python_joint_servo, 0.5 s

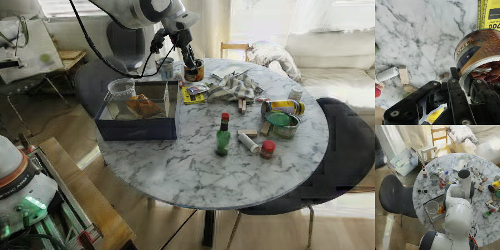R joints -3 15 -3 -114 -19 141 55, 652 -109 215, 20 -24 -95, 75 66 -1, 9. Camera 123 -586 578, 52 53 -67, 68 -73 -5
arm.servo_j([-0.060, 0.257, -0.058, -1.985, -0.339, 2.468, 0.967])
arm.gripper.move(0.009)

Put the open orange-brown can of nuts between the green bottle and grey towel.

arm.servo_j([-0.235, 0.486, -0.095, -1.854, -0.253, 2.627, 0.723])
arm.gripper.move(0.000)
